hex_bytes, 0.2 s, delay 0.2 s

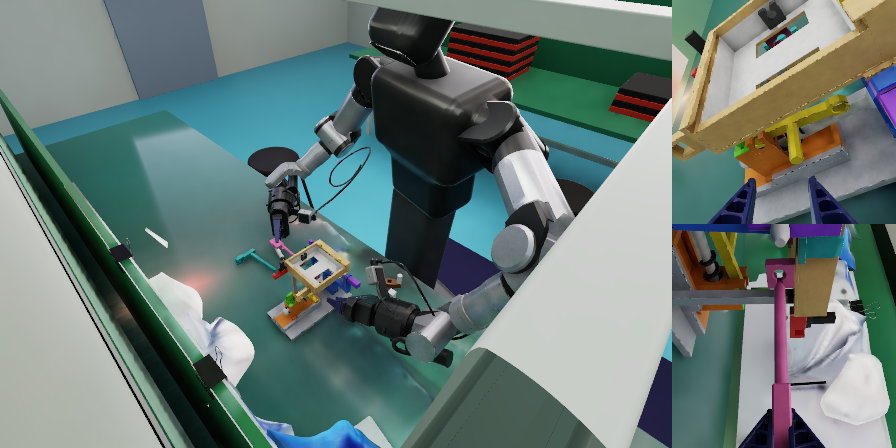R -174 747 779, 14 1 -99, 1 -100 -1, 10. L -4 751 572, -73 32 60, 66 55 51, 32. Camera 871, 0 65 76, 100 0 0

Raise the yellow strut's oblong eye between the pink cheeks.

8098008067FB807805FFF7CB82387581785A816B1A
